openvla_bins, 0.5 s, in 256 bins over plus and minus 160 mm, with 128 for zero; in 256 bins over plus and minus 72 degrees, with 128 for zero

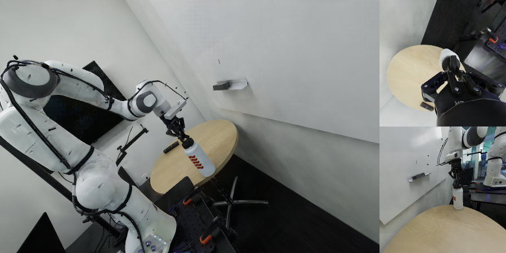R -35 55 985, 54 76 35, -54 64 -55, 17. Camera 654, -54 -76 -36

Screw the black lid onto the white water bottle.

128 128 128 166 181 154 0
